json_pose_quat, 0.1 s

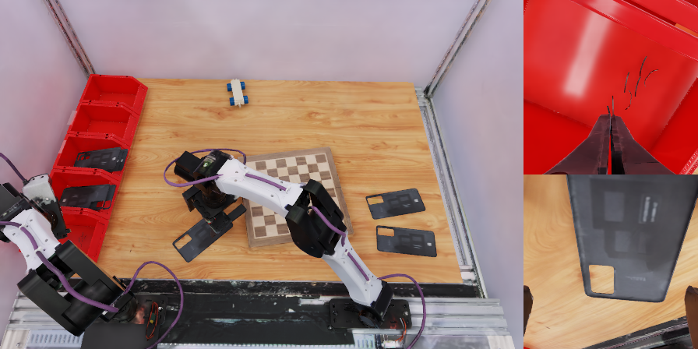R 223 123 65, 4 9 -100, -73 -68 -9, 91. L 173 481 80, 42 18 -89, 37 -93 -1, 1. Camera -157 -26 992, 49 0 -87, 2 -100 1
{"right": {"position": [0.223, 0.123, 0.065], "rotation": [0.048, -0.917, 0.397, -0.001], "gripper": 0.091}, "left": {"position": [0.173, 0.481, 0.080], "rotation": [0.048, -0.954, -0.183, -0.230], "gripper": 0.001}}

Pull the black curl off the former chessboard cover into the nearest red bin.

{"right": {"position": [0.223, 0.123, 0.060], "rotation": [0.042, -0.917, 0.397, 0.000], "gripper": 0.092}, "left": {"position": [0.183, 0.486, 0.075], "rotation": [0.046, -0.951, -0.175, -0.252], "gripper": 0.000}}
